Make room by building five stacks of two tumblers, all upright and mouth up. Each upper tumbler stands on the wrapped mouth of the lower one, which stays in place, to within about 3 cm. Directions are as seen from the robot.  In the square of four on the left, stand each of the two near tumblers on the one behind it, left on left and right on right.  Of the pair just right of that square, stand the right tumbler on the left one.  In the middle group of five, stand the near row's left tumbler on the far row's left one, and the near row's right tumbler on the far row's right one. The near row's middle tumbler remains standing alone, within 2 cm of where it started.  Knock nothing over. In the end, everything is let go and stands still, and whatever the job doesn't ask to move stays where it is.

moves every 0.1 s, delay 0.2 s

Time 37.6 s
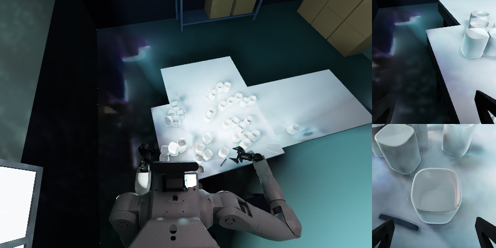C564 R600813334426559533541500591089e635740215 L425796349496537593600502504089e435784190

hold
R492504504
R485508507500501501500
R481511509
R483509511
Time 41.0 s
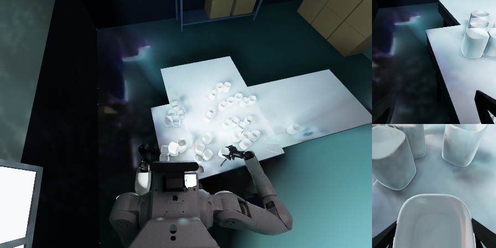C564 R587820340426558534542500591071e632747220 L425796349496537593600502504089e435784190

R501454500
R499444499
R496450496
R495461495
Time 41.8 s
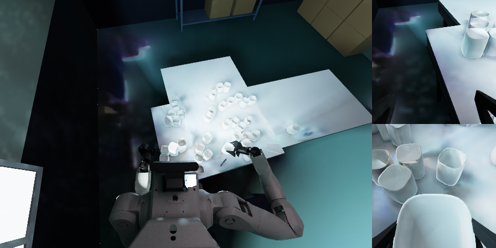C564 R588795341427559534542500591071e637738217 L425796349496537593600502504089e435784190

R498499499
R498499499
R499498500
R499498500
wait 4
R495501506
R489501512
R481499521
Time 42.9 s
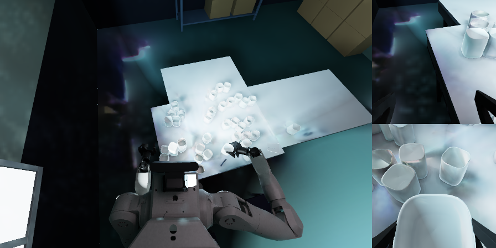C564 R587796340426559533542501591071e637739218 L425796349496537593600502504089e435784190

R478495529
R486493524
R487492524
R492495517
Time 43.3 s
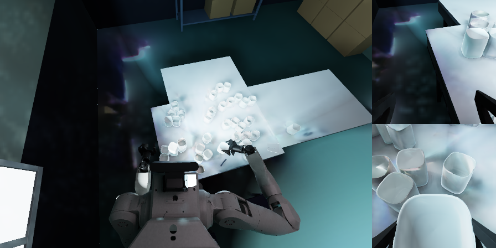C564 R578796348426559533541501591071e636742225 L425796349496537593600502504089e435784190

R485498517
R491496516
R485496520
R481496526
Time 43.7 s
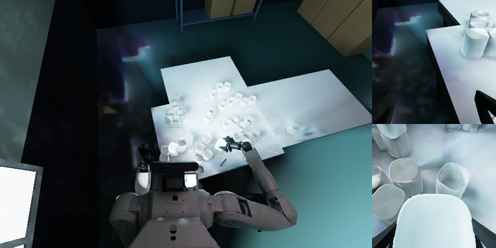C564 R572797353426559532541502591071e635745231 L425796349496537593600502504089e435784190

R476496529
R485494523
R485494524
R482497527
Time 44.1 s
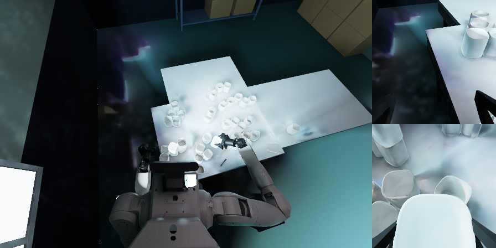C564 R563796359425558532540502592071e632750238 L425796349496537593600502504089e435784190

R477499527
R478494527
R487495519
R492497517
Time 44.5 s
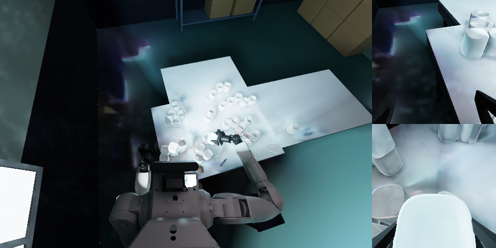C564 R554796367425558532540502591071e628756246 L425796349496537593600502504089e435784190

R492500514
R492502513
R491500511
R494500510
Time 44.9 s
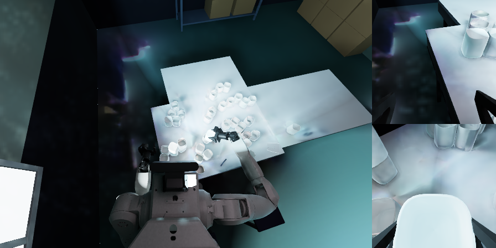C564 R551796372426559532541501591071e624759250 L425796349496537593600502504089e435784190

R498501507
R500503505
R501506503
R501508503
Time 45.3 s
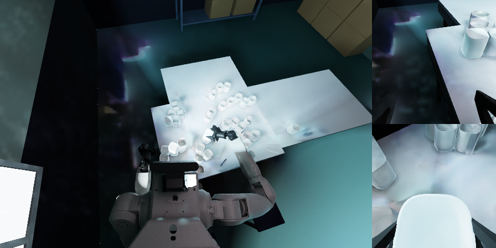C564 R550796373426558533541501591071e623761252 L425796349496537593600502504089e435784190

R500508502
R500505502
R501501503
R501501502
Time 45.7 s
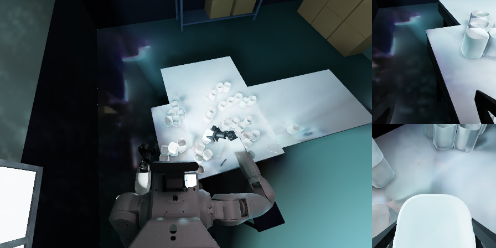C564 R550799374426559533541501591071e622761252 L425796349496537593600502504089e435784190

R501501502
R501501502
R501501502
hold
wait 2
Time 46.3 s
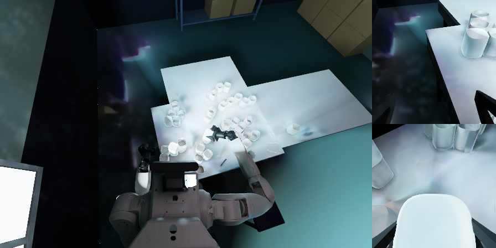C564 R550799374426558533542501591071e622762252 L425796349496537593600502504089e435784190

hold
R501501500500500499521 L504502492499502499500
R501500500500500499521 L509505483497503498500
R500500500500500500515 L516509468495505498500
L522514456493507499500
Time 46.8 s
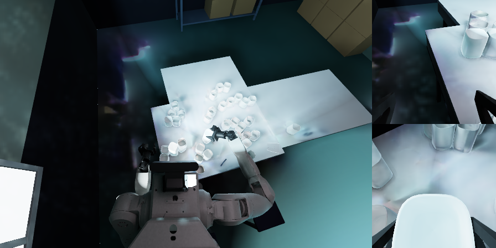C564 R550799374426559533542500591088e622762252 L427796346498538593600501502089e435781185

R502491499 L527517446491510500500
R504482498 L528518442490510501500
R514474492 L528518440490510502500
R523469487 L529518440490510502500
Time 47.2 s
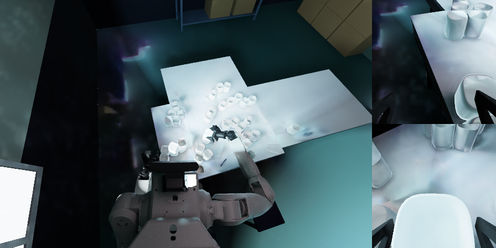C564 R550797374426559534542501591089e623760252 L436801329508546588600499491089e432773173

R532476483 L527520451491510502500
R532486479 L525521462492509502500
R524493482 L516518486495505501500
R515496485 L509515504498502501500
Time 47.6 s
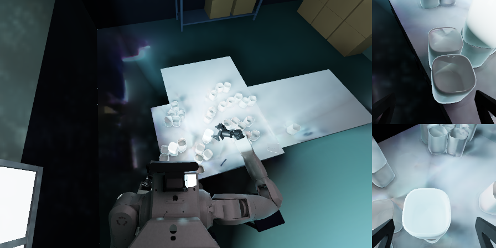C564 R562785371427558536543499590089e629753248 L448808310518557580598499479089e428762161

R506498491 L504509508e495510510
R499499494 L502502506e494505506
R498499497
R498499498
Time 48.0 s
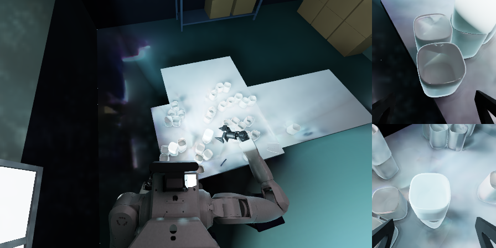C564 R566784368427559534543500590089e633749244 L450812311519558579597500477089e426763162

R498499498
R498499499
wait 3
L505504506500497499500
L510508513500493499500
L513513519500493499500
L512512522500494499500
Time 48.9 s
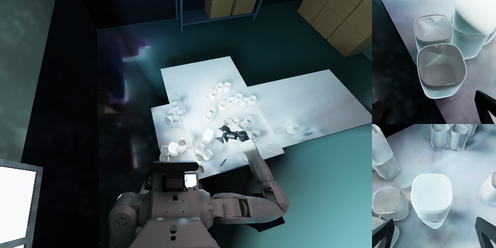C564 R566784368427559534542500591089e633749244 L453814313515559579598499482089e429766164

L507509519500496500500
L504508515e504512514
L503507513e498510512
L502507511
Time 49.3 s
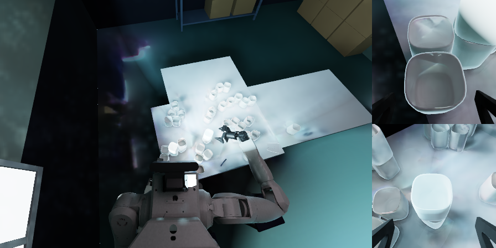C564 R566784368427559534542500591089e633749244 L455818319512559580599499486089e435770169

L500505509
L501503506
L501503506
L501504507
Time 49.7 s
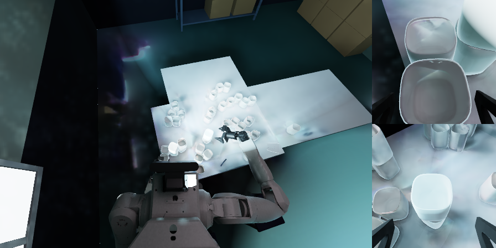C564 R566784368427559534542500591089e633749244 L455820322512559580599499486089e435773172

L502504508
L502503507
L501502504e496503504
Le496501502
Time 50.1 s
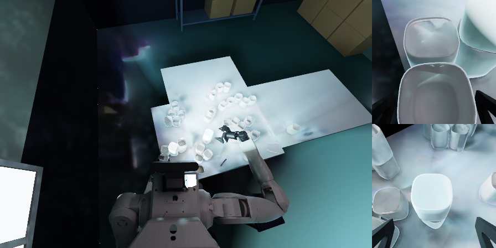C564 R566784368427559534542500591089e633749244 L455821325512559580599500486089e434774174

hold
hold
hold
hold
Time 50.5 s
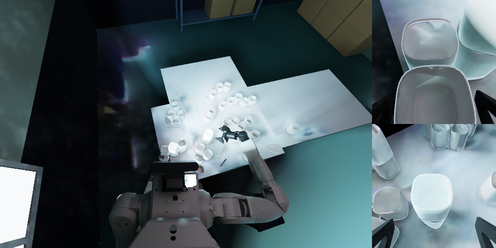C564 R566784367427559534542500591089e633749244 L456821325512559580599499486089e434775175

L500500501501500500493
L500500500501500500493
L500500500500500500486
L500500499500500500486
L500499500500500500486
L500499500500500500486
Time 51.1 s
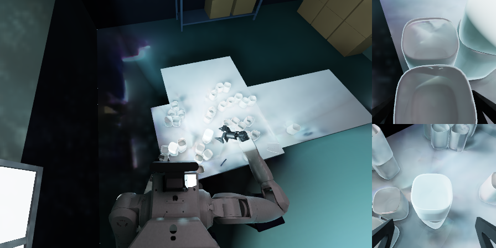C564 R566784367427559534542500591089e633749244 L456822325512559580599499486072e434775175

L500500500500500500493
L500500500500500500493
L500491498500503501493
L501481498501507501490
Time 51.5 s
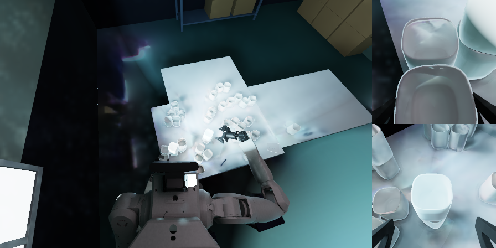C564 R566784367427559534542500591089e633749244 L456821325512559580599499486072e432775175

L501467498501512501490
L500460498501515501490
L500457498501517501490
L498457498501517501490
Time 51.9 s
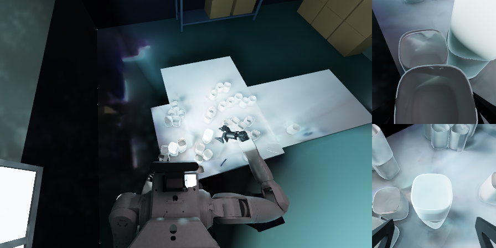C564 R566784367427559534542500591089e633749244 L457812324523559577596499472072e423774176

L499464498501514501490
L499468501502511501490
L501483501501506500490
L501492501
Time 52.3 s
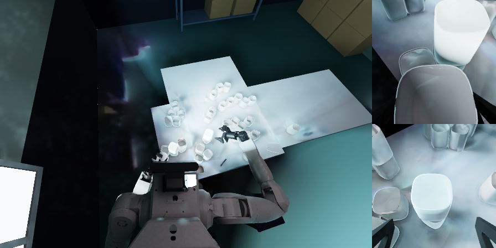C564 R566784367427559534542500591089e633749244 L456799322537559572589501454072e408773179

L500498501e495499502
Le496499502
hold
hold
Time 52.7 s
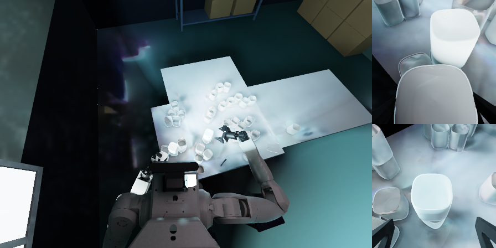C564 R566784367427559534542500591089e633749244 L457797322538559571588500453072e405772180

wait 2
L500500503500503500490
L500501505500505500490
L499500508500510500490
L496501512500512501490
